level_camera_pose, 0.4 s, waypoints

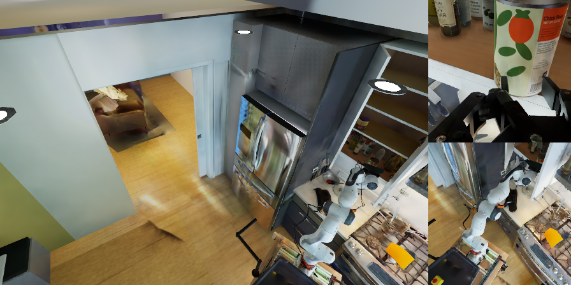R 1440 1446 1299, 54 30 79, 83 0 -56, 45. Camera 2027, 0 65 76, 100 0 0
R860861575554530579583500444045

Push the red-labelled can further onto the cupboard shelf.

R864861585553530579583500444045
